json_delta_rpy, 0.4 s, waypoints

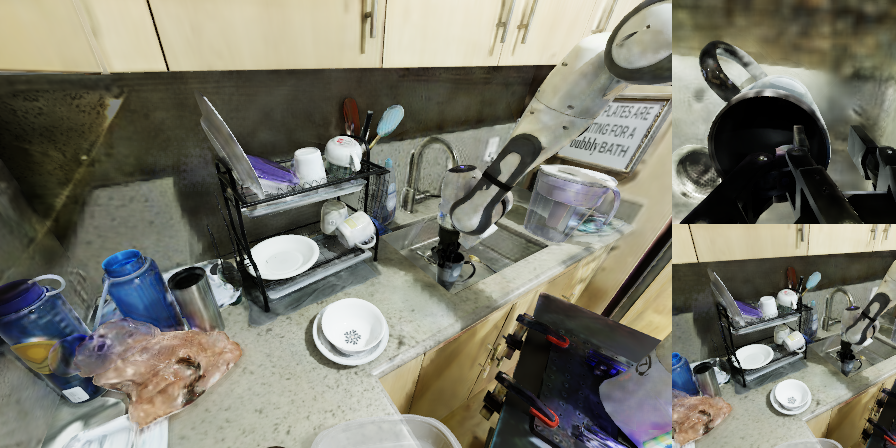R 457 -237 152, -3 -9 -100, 27 96 -9, 33. Camera 277 528 725, 57 -64 -51, -75 -66 -1

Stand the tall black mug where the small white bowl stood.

{"arm": {"position": {"x": 4.9, "y": -5.8, "z": -8.3}, "rotation": {"roll": -0.9, "pitch": 0.4, "yaw": -1.0}, "grip": 0.00}}
